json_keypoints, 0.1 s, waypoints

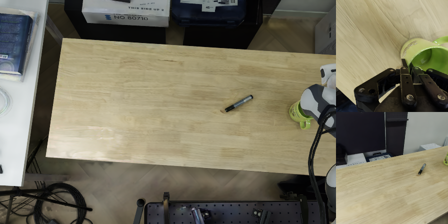R 542 -345 78, 0 -1 -100, -78 63 0, 6. Camera 261 226 1340, 19 0 -98, -2 -100 0
{"arm": {"points": [542.3, -344.6, 198.3, 552.3, -353.6, 78.4, 532.0, -337.3, 78.3]}}

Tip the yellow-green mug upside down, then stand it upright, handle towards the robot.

{"arm": {"points": [541.5, -345.0, 214.6, 563.6, -363.0, 94.6, 518.9, -327.2, 94.6]}}
